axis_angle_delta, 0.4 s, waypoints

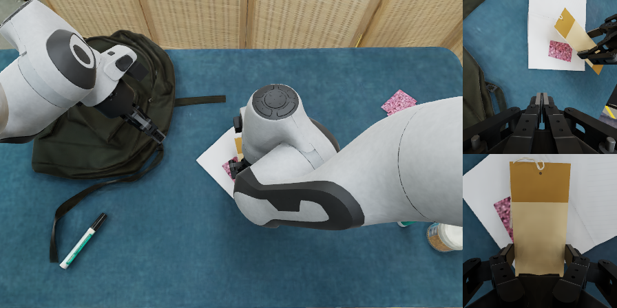R 404 -46 65, 0 0 -100, 26 -97 0, 64. L 449 183 157, -17 -50 -85, -59 -64 50, 1. Camera 131 3 834, 39 2 -92, 6 -100 0

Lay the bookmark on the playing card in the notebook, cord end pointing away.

right position: 2.5 4.3 -2.9; rotation: -0.01 0.00 1.00 15.1; gripper: 5.1
left position: 0.0 0.0 0.0; gripper: 0.0
